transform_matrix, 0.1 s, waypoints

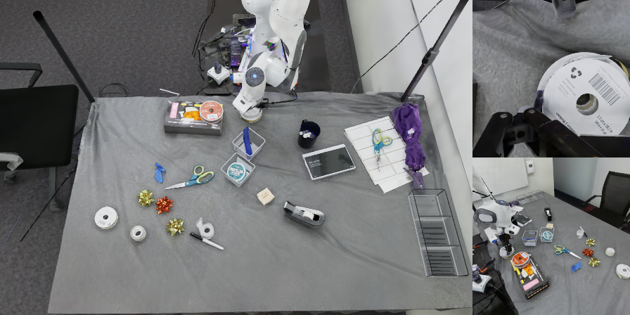R 291 -76 29, -26 0 -97, 0 100 0, 82. Camera 1221 -157 1392, -45 1 -89, 1 100 0
matrix: -0.966 -0.001 -0.257 0.291 -0.001 1.000 0.000 -0.076 0.257 0.000 -0.966 0.029; gripper: 0.082

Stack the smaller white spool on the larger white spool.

matrix: -0.967 0.007 -0.253 0.291 0.007 1.000 0.001 -0.075 0.253 -0.001 -0.967 0.031; gripper: 0.088
